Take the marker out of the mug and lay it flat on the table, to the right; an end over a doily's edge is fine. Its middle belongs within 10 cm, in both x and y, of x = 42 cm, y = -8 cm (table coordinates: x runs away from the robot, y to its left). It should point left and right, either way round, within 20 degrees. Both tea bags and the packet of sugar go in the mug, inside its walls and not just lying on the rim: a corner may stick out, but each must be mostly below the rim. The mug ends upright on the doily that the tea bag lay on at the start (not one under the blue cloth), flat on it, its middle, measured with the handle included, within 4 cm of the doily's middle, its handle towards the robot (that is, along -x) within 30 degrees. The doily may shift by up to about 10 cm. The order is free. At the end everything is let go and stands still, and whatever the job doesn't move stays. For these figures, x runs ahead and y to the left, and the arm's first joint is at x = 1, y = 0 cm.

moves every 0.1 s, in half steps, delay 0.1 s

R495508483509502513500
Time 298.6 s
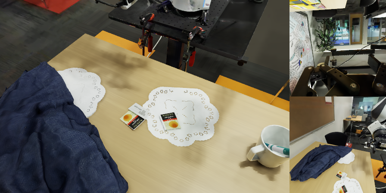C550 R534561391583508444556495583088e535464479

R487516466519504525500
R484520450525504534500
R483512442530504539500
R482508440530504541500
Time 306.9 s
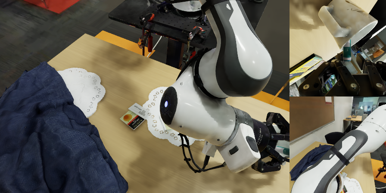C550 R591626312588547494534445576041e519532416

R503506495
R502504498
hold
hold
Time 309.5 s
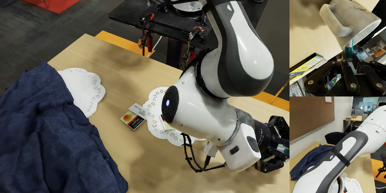C550 R592626311588547492536446576019e519531417

R496362491
R474358515505500507490
R453368542509498513490
R434418570510498519490
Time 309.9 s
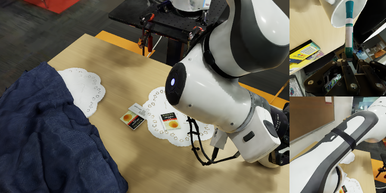C550 R592609308587548491536449578019e518522419

R425462586510498522490
R422496594513496524490
R440510579512496522490
R441514576510496522490
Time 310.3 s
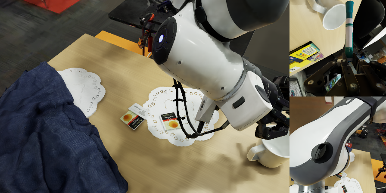C550 R582601317582556493540451577019e516507426

R439512575509496525490
R432510578507496527490
R441504564505498524490
R437504565505498526490
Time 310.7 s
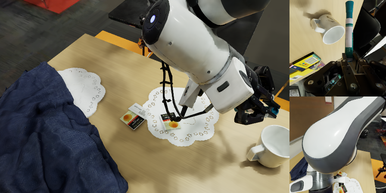C550 R573604327576565497543453577019e515500431

R434508568503498528490
R428512573504498530490
R440508560503498524490
R439508563503498524490
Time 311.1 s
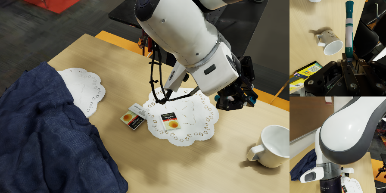C550 R565605336568573500546456577019e517493436

R437512563501498526490
R430516569501498528490
R442512558501498524490
R440514558501496524490
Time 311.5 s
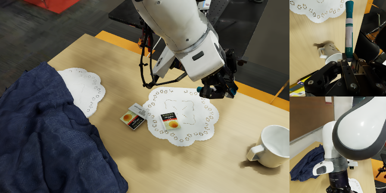C550 R556608345560580502550460577019e519487441

R438516559499496525490
R431522564499496527490
R443516554498496523490
R442520556501496524490
